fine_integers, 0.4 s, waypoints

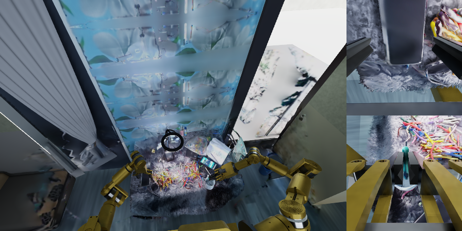R 376 -218 146, 6 60 -80, 100 -9 0, 7. L 476 314 61, 0 1 -100, -4 -100 -1, 88. Camera -58 78 1318, 70 -4 -71, -9 -99 -3
37607,-21774,14556,-19357,-17767,-6569,676,47579,31368,6058,-31349,569,-55,8774

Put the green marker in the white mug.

37540,-21978,12080,-19414,-17721,-6481,0,47577,31369,6055,-31348,579,-55,8722
